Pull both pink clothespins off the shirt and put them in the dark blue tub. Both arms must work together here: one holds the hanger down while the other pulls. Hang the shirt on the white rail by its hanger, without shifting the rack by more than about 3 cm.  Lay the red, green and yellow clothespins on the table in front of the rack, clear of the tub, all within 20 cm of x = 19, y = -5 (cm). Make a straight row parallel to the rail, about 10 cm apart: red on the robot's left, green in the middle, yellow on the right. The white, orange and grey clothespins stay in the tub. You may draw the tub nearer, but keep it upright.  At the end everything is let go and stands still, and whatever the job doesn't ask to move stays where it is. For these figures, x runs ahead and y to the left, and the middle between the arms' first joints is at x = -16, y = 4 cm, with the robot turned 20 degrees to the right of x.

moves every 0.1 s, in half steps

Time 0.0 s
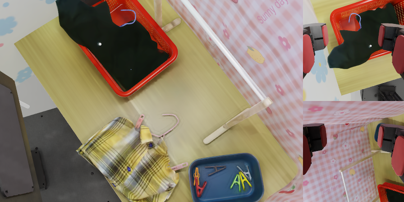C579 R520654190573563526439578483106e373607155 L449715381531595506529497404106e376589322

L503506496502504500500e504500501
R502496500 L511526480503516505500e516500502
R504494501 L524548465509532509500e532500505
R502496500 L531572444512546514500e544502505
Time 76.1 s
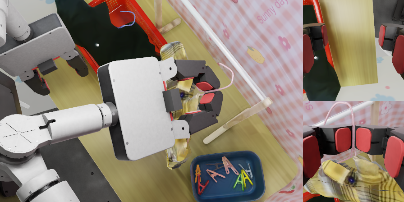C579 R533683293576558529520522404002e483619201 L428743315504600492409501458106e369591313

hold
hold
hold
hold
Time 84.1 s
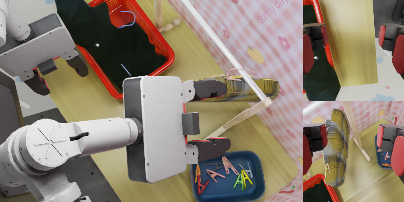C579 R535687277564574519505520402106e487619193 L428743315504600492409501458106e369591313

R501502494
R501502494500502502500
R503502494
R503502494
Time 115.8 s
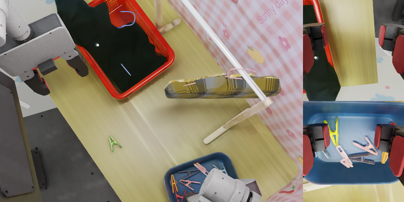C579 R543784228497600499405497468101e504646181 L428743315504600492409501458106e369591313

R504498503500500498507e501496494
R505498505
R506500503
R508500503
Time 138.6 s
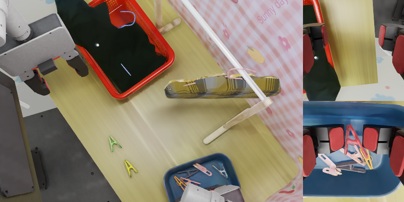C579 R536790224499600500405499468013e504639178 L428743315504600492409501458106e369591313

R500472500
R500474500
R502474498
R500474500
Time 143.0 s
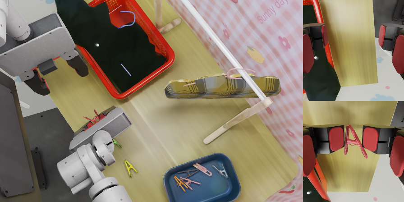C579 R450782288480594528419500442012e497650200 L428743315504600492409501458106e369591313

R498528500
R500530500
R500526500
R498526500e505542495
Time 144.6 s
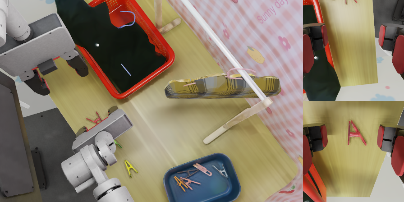C579 R450789288480594528418500443106e499666197 L428743315504600492409501458106e369591313

R502482500
R502480498
R505474497
R502470498
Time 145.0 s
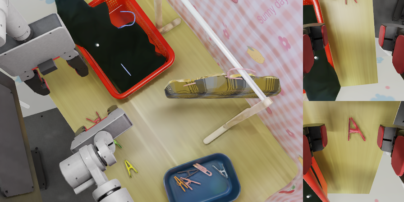C579 R450784288480594528418500442106e499664196 L428743315504600492409501458106e369591313

R504472499e503496492
R504472499e504500490
R507478497
R507480495
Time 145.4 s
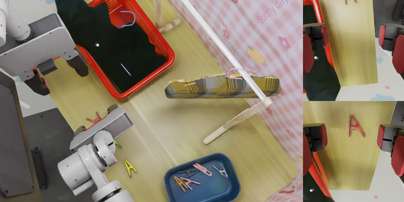C579 R451779287480594528418500443106e500663195 L428743315504600492409501458106e369591313

R511476496
R513474494
R511474494
R511474494
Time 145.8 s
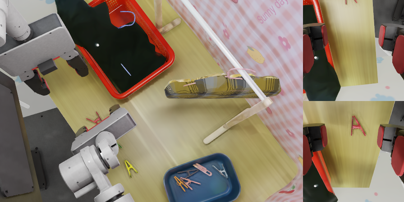C579 R453774286480594528418500443106e501660193 L428743315504600492409501458106e369591313

R513474494
R511480496
R513484492
R518484491
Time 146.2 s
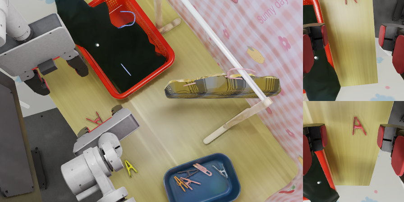C579 R455770285480594528418500443106e502657191 L428743315504600492409501458106e369591313

R522484489
R522484489e507500481
R524484490e507500481
R522484489
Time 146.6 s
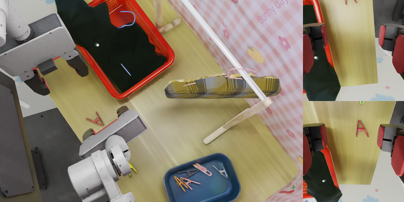C579 R460766283480594528418500443106e503656187 L428743315504600492409501458106e369591313

R518486489
R509494493
hold
hold
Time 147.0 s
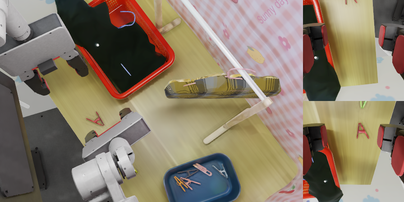C579 R462765282480594528418500443106e504656185 L428743315504600492409501458106e369591313

hold
hold
hold
hold
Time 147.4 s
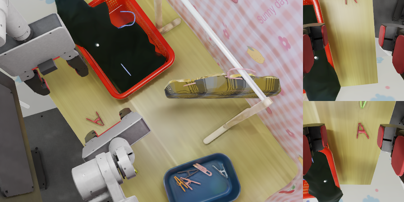C579 R462765282480594528418500443106e504656185 L428743315504600492409501458106e369591313

hold
hold
hold
hold
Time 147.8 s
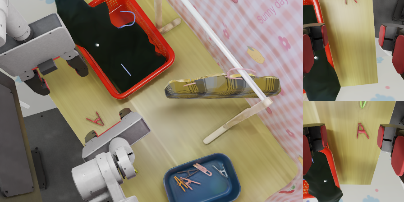C579 R462765282480594528418500443106e504656185 L428743315504600492409501458106e369591313

hold
hold
hold
hold
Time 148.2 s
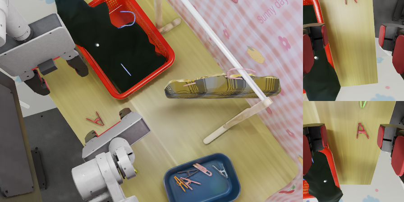C579 R462765282480594528418500443106e504656185 L428743315504600492409501458106e369591313

done
